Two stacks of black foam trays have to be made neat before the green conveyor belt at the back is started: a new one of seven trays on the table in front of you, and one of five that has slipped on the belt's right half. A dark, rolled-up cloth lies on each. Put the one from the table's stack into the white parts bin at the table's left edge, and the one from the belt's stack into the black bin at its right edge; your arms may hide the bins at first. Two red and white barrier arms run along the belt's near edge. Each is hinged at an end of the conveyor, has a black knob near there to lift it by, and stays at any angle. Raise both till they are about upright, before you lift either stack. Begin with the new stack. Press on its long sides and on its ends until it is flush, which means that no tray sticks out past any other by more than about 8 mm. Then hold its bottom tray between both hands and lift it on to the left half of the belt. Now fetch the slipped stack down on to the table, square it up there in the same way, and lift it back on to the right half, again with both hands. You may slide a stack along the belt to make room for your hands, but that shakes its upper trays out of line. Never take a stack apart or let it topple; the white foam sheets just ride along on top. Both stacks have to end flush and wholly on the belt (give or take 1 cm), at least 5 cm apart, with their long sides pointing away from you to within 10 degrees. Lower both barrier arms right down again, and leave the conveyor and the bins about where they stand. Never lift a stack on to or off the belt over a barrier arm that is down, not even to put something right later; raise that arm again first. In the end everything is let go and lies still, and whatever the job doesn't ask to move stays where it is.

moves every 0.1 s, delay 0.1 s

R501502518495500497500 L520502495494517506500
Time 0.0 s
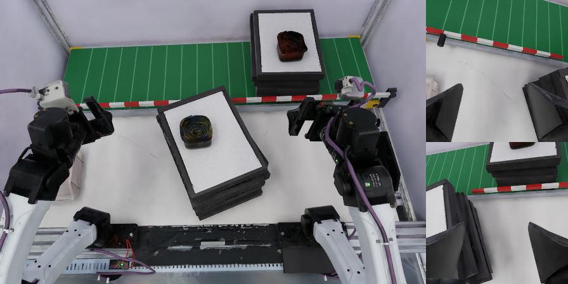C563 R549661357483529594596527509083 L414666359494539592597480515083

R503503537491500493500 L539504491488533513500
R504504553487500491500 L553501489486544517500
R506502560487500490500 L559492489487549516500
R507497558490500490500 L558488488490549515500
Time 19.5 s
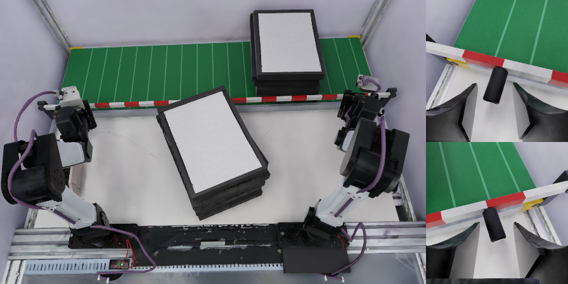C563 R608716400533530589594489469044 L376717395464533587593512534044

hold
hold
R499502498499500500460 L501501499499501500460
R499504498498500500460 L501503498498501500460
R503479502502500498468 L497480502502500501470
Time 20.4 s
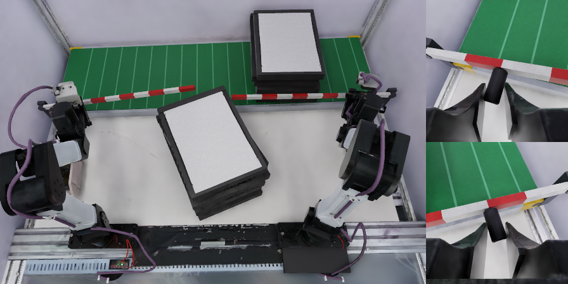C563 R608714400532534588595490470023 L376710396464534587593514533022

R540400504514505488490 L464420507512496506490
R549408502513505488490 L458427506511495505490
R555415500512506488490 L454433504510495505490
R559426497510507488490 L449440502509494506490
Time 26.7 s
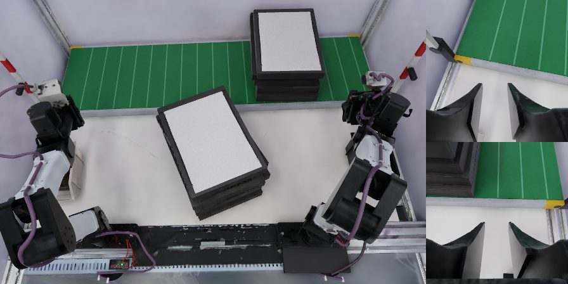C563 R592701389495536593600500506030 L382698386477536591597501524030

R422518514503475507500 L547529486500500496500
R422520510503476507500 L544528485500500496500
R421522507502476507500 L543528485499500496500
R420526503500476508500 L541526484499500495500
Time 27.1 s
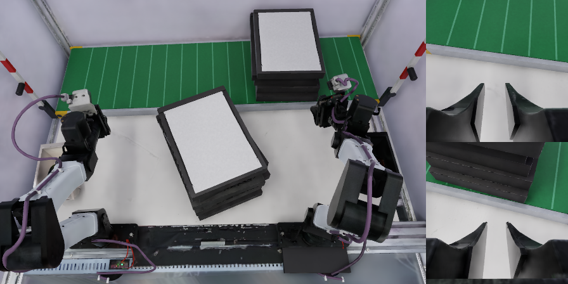C563 R568707391471535589595504529025 L402707384487537592599495516025

R420525502500476508500 L539525485499500495500
R420523504501477508500 L539526484500500495500
R420522506502477507500 L541527483500501495500
R421522512502478507500 L542525480502502495500
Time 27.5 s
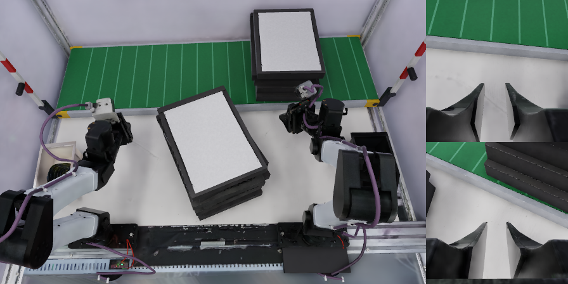C563 R544715389449535579585509551025 L420713381498536593599487507025

R424522518502480506500 L542521479504503495500
R433519525502483505500 L536520478504503496500
R441514532504486504500 L531520478504503496500
R457514528503490503500 L515528479499501501500
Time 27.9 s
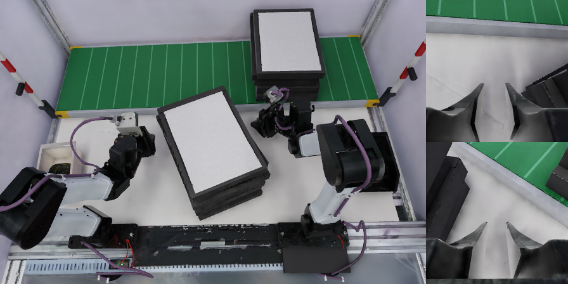C563 R522725390433536565573514567025 L439720375511535593598481495025

R468521519500493503500 L504537479494501506500
R481518510499496502500 L493528486495498507500
R487512507500498502500 L488517491497497506500
R490503507501498502500 L487507494499496505500
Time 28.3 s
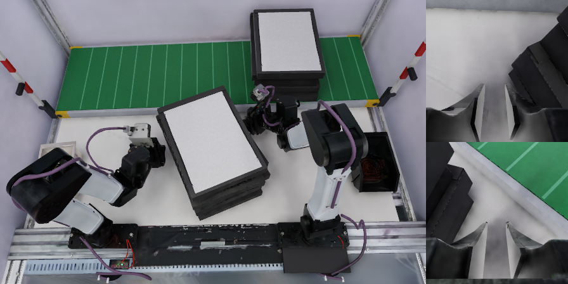C563 R515730394429537560568515571025 L445729370516539591598481491025

R491500508502498503500 L486505495499496505500
R491501507501498502500 L486507494498497505500
R491501507501499502500 L486507494498497506500
R492502506 L487507495498498505500
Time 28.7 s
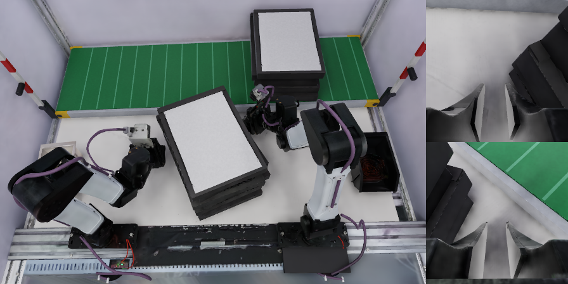C563 R514731395429536560568515572025 L444729369515538591598481492025

R494503503 L490505497499498504500
R498502501 L493505498499499504500
L496504498499500504500
L498503499499500503500
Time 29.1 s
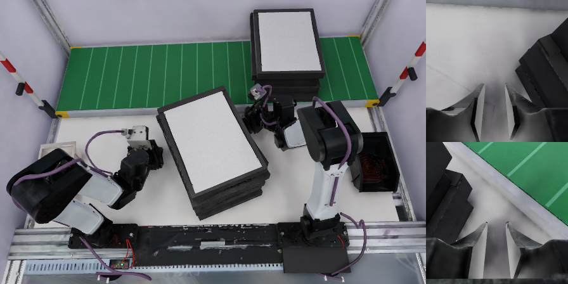C563 R512732396428535560567516572025 L442730368512538591598483494025

L499503499
hold
hold
hold
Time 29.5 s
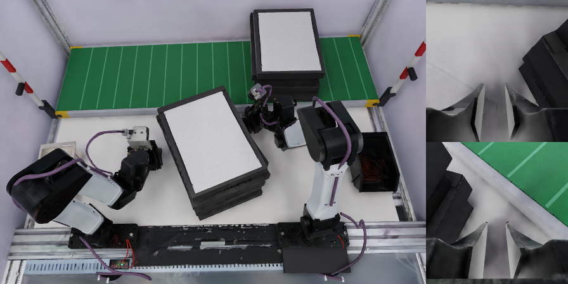C563 R512731396428535560567516572025 L441730368511539591599485494025

hold
R496501495498500500500 L506502499498500499500
R491503490496500499500 L512504499497500499500
R488504486494500498500 L517505499495500499500
R488505484493501497500 L522503501495499497500
R490504483493501497500 L525499505496499495500
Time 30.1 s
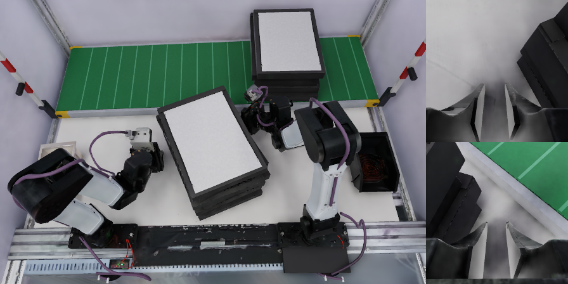C563 R509732394427536557566517573025 L443732367512543590599487493025

R491501483494501498500 L525497505497499494500
R489499480494497500500 L528490507500502490500
R487499477494494502500 L532481509503504486500
R480498468492488505500 L540468512507507480500
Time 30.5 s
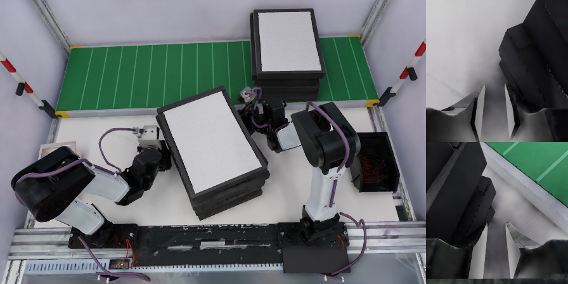C563 R505732392426538556565518574025 L449732367514544588598483492025

R471495459490483508500 L550455513509510475500
R472488464492484508500 L548450514511510477500
R474481469495486508500 L546444515512509478500
R475480469495488508500 L545439521513512480500
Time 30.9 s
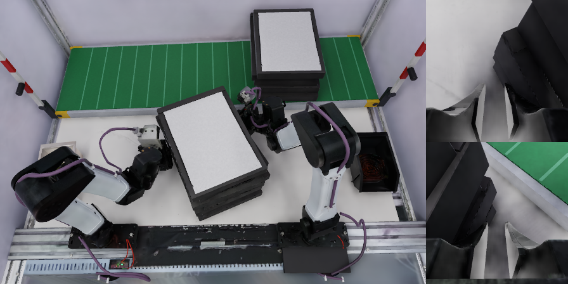C563 R504731391426539555565520573023 L451731367516544588598481492024

R475480469494490508500 L544436526515515480500
R476483469494493508500 L542437533516518482500
R476488468494495508500 L542440537517522482500
R476490469494497508500 L542441540518524484500
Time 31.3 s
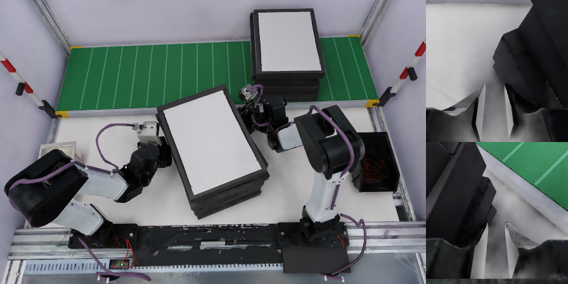C563 R505728391428538558568521571023 L450729370519544588598481488024

R476490471495499508500 L543443542518527485500
R476486475498500509500 L545446541518529485500
R477483478500502509500 L546447540518530485500
R476479480501502510500 L547448537517530485500
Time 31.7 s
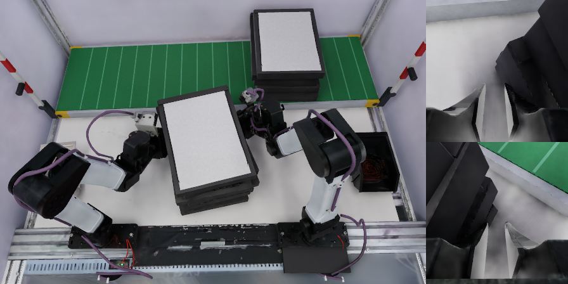C563 R506730389435541564575523562023 L448729377526546585596483479024

R475476482502501511500 L547448535517530486500
R473474484504499511500 L546448533516528485500
R472474484504497511500 L546451528515527485500
R471475483504494510500 L545453522515525485500
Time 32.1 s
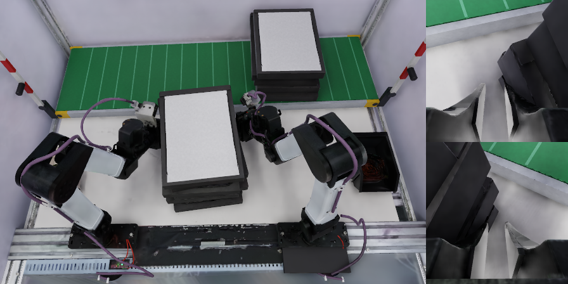C563 R507729388443541571582523552023 L448728385534545582594484470024

R470476483504492510500 L545453518514523485500
R471478485505490510500 L546459512513521485500
R471480487506490510500 L547464508512520485500
R477487491506492508500 L546481498506521486500
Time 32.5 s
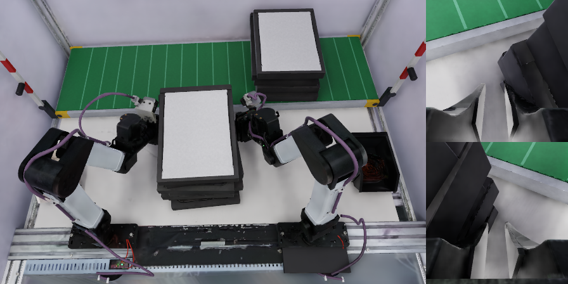C563 R507729388447540574585522548023 L448728388538544581592484465024

R483495494505495505500 L545497489499521488500
R498504498503500500500 L527504492498514494500
R513513501501506495500 L511510496497507499500
R520506503503505495500 L503502499500506498500
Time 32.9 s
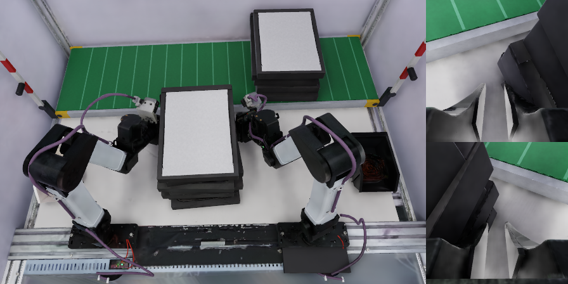C563 R508730389448539576586521547023 L449730389539543581592484464023

R527502505504505496500 L495497503501506498500
R525503504503504497500 L497497502501506497500
R520503502502504497500 L499497501501505497500
R511502499502501497500 L504497500501505497500
